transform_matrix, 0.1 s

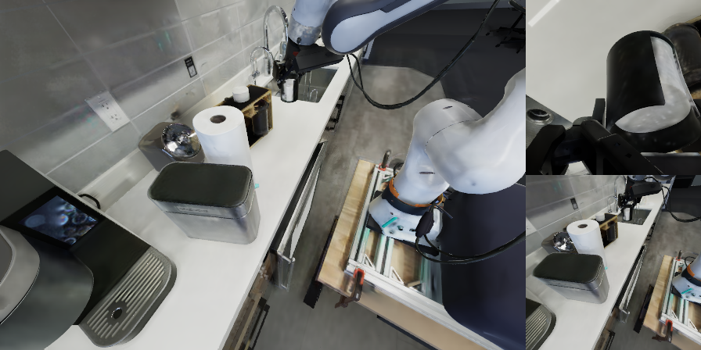R 480 -132 245, 33 -24 -91, 58 81 -1, 68. Camera 189 489 539, 38 -52 -76, -85 -51 -8
matrix: -0.744 0.580 0.332 0.480 0.527 0.814 -0.244 -0.132 -0.412 -0.007 -0.911 0.245; gripper: 0.068

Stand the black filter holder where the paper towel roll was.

matrix: -0.732 0.588 0.344 0.463 0.535 0.809 -0.245 -0.135 -0.422 0.004 -0.907 0.211; gripper: 0.028
